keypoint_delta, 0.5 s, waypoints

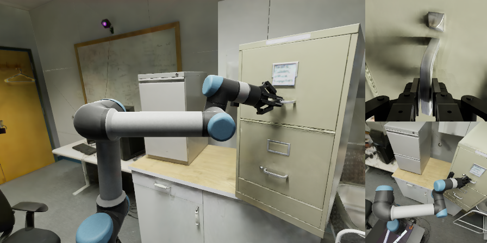R 363 108 681, 94 27 21, 23 -95 21, 11. Camera 645, -1 24 97, 100 5 0

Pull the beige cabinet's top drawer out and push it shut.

R499499499503489503498510498
